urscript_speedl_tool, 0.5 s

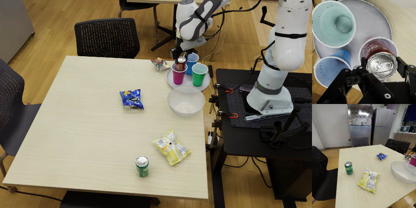R 143 910 1128, 1 100 -1, -88 1 -48, 58. Camera 1077, 0 75 66, 100 0 0

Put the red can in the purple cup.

speedl(in_tool([0.007, -0.005, 0.030, 0.01, 0.01, 0.00]), a=5)
rq_move(106)
